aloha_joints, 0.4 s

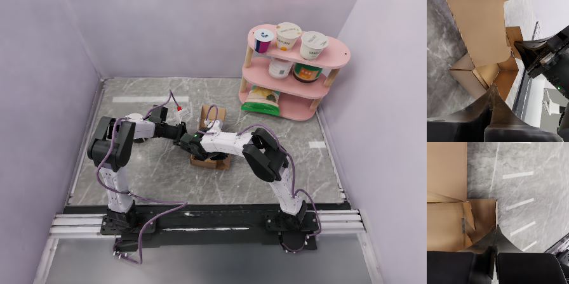R joints 56 124 90 -67 49 61, 282 -70 64, 56 -51 -65, -16 -84 52, 1. L joints -15 112 58 -4 63 -7, 312 68 74, 0 -93 -38, -48 -33 81, 0. Camera -187 17 949, 51 -3 -86, -2 -100 3
[-0.269, 1.960, 1.017, -0.070, 1.100, -0.114, 0.00, 0.984, 2.167, 1.569, -1.166, 0.849, 1.062, 0.01]

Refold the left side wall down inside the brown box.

[-0.269, 1.960, 1.017, -0.070, 1.100, -0.114, 0.00, 0.993, 2.171, 1.580, -1.179, 0.870, 1.071, 0.00]
